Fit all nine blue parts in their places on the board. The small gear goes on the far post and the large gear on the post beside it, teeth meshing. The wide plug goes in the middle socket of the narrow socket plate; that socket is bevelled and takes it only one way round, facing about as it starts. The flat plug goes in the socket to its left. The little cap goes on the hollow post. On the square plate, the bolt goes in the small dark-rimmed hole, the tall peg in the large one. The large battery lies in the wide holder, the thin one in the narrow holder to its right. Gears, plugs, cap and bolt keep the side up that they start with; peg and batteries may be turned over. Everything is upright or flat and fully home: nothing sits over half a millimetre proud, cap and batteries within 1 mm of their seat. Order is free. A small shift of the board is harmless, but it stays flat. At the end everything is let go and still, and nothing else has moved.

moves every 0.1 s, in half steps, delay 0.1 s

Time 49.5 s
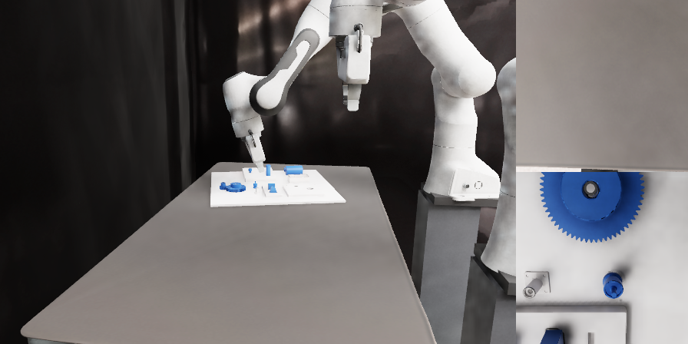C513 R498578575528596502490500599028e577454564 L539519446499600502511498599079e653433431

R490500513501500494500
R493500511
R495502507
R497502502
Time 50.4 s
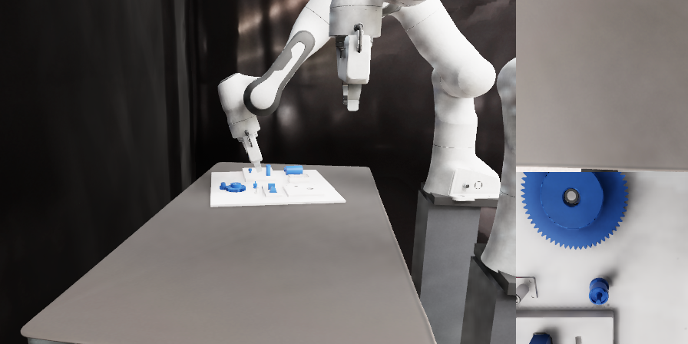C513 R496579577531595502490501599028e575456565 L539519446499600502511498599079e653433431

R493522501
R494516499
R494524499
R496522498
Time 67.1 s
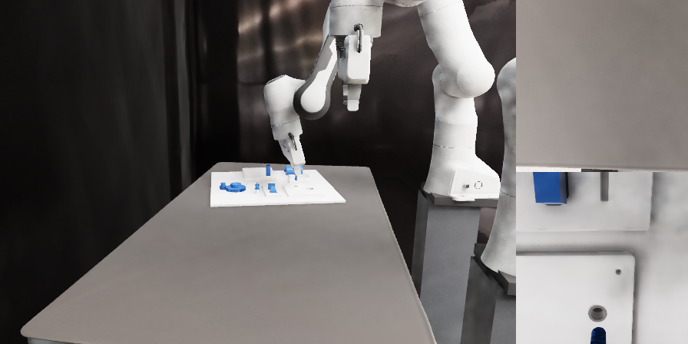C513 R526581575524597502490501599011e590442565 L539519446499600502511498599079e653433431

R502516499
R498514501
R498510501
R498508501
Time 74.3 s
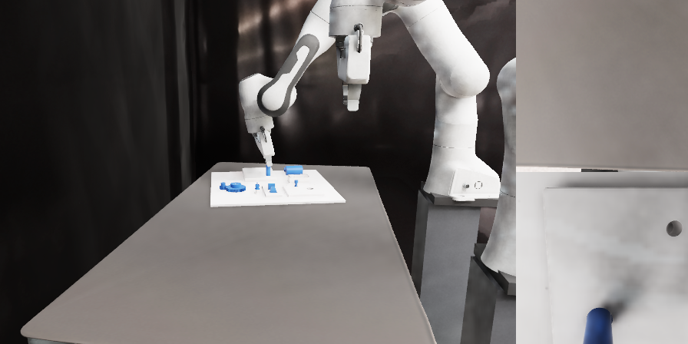C513 R505580604522598502489501599032e579453575 L539519446499600502511498599079e653433431

R497512500
R497514500
R499514498
R499512498
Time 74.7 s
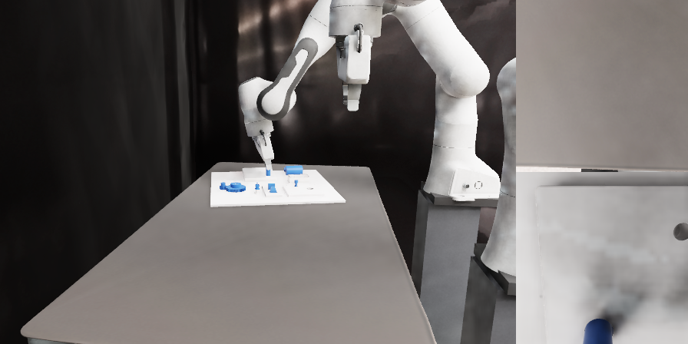C513 R504583604522598502489501599032e578454575 L539519446499600502511498599079e653433431

R499506498
hold
hold
hold
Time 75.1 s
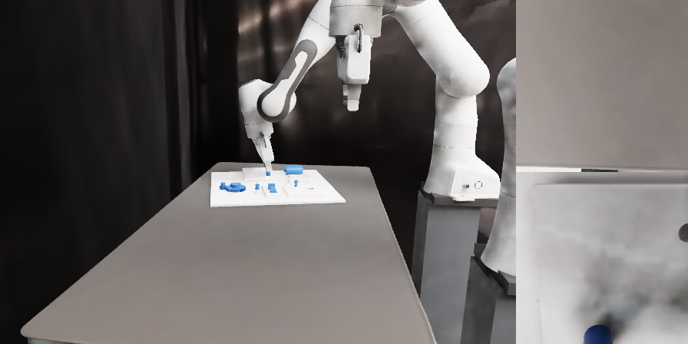C513 R504584604522598502489501599032e577455575 L539519446499600502511498599079e653433431

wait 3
R500500500501500502495
R500500500501500502495
R502500499500500500493
R500498500500500500493
R500498500500500500495
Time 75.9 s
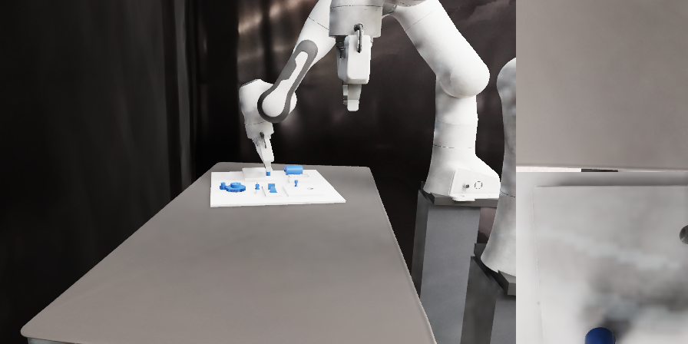C513 R504584604521598502490500599020e577455575 L539519446499600502511498599079e653433431

R500500500500500500494
R500502500500500500495
R500500500500500500495
R500500500500500500506
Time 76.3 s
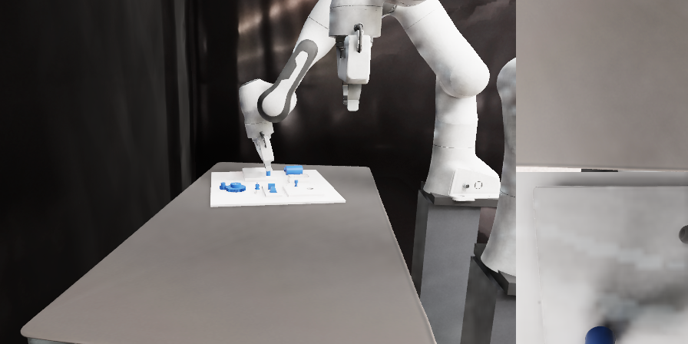C513 R504584604521598502490500599015e578455575 L539519446499600502511498599079e653433431

hold
R500496500
R500490500
R500482500
R500480500
R503474500
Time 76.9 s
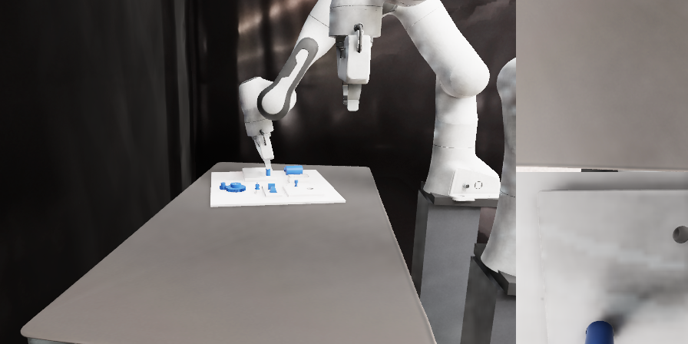C513 R504582604521598502490500599015e579454575 L539519446499600502511498599079e653433431

R503472500
R513468487
R523472477
R538484457
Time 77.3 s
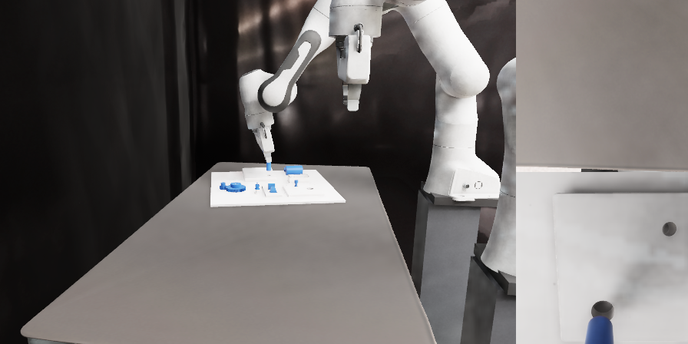C513 R505576603521598502490501599015e582450574 L539519446499600502511498599079e653433431

R544494449
R536502461
R534500463
R538498457
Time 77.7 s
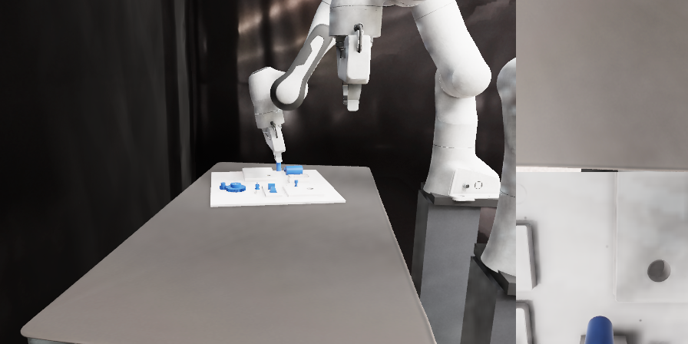C513 R513575594521598502490501599015e587444570 L539519446499600502511498599079e653433431

R549498443
R531498462
R529500469
R536500461
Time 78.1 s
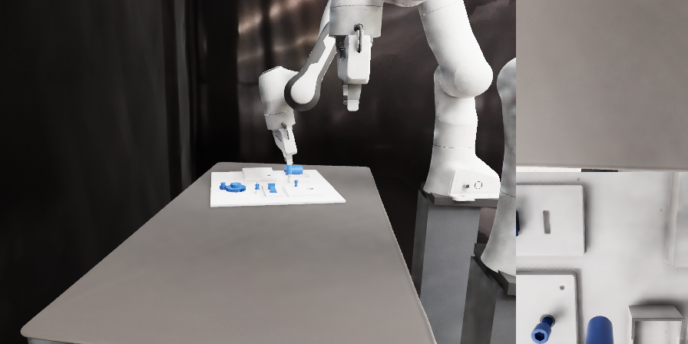C513 R521574585521598502490500599015e592440567 L539519446499600502511498599079e653433431

R551500442
R533496461
R527502473
R527506473
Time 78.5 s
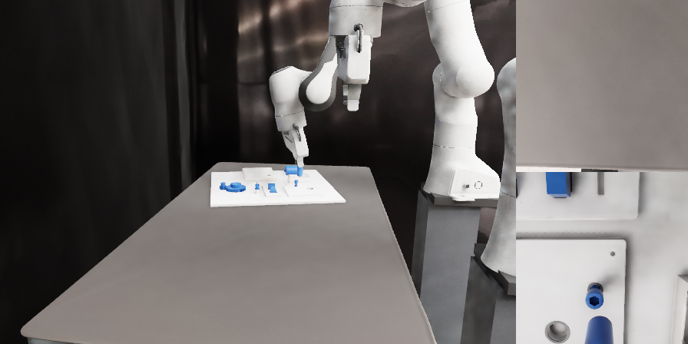C513 R528574576521598502490500599015e597437564 L539519446499600502511498599079e653433431

R533508461
R525502467
R516502485
R511508491
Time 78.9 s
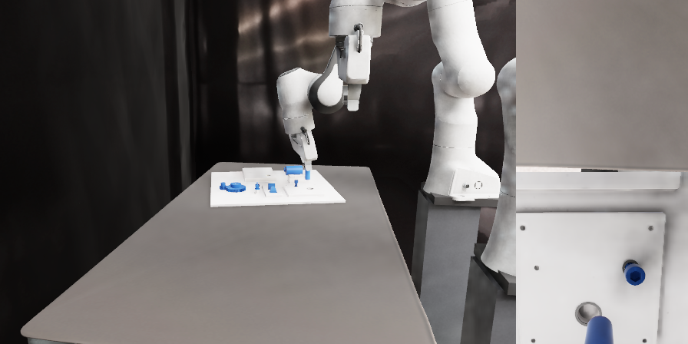C513 R534576569521598502489500599015e598436563 L539519446499600502511498599079e653433431

R507514492
R504516492
R502514493
R502512496
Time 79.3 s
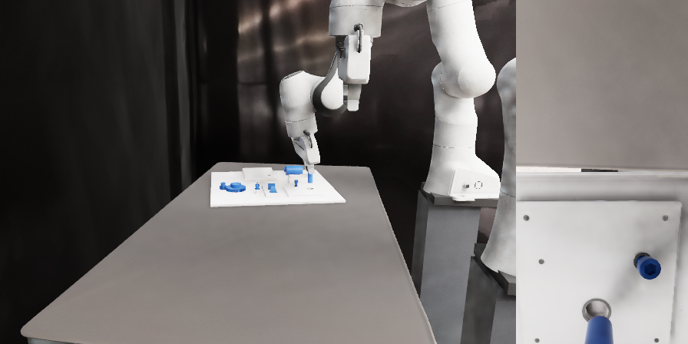C513 R536578568521598502490500599015e598437562 L539519446499600502511498599079e653433431

R500512497
R500514500
R498512501
R497506500
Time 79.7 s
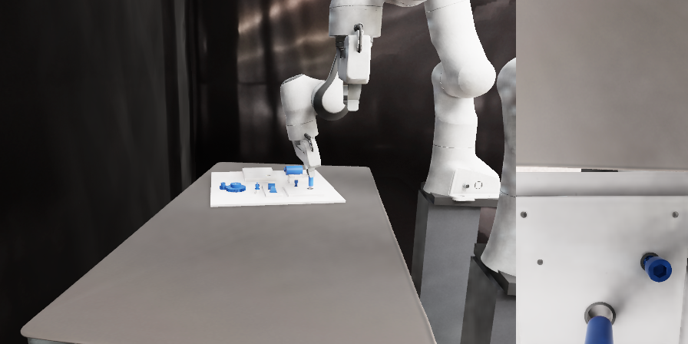C513 R536580568521598502490500599015e596437562 L539519446499600502511498599079e653433431

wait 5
R497500500
R498502501
R498504501
R500508500
